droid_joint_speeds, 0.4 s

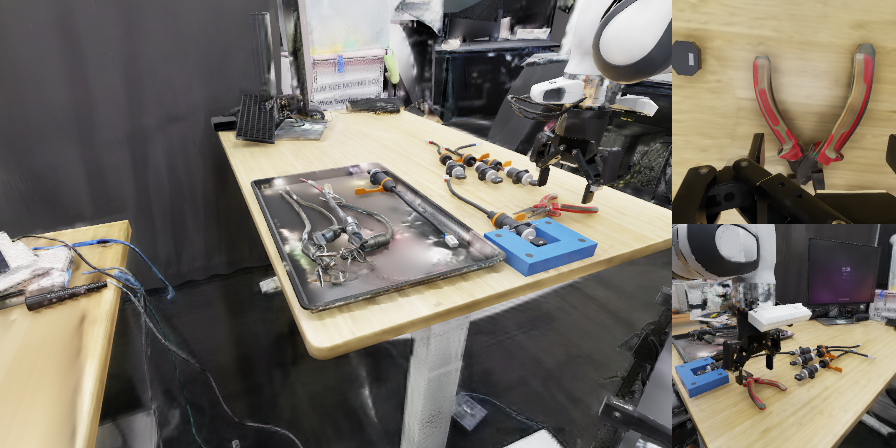R joints -71 16 40 -143 -23 152 -88, 410 -216 41, -1 0 -100, -96 26 1, 89. Camera 206 534 346, 66 -58 -48, -67 -74 -3

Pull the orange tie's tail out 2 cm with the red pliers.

[0.07, 0.07, -0.08, 0.02, -0.09, 0.04, 0.07, 0.00]
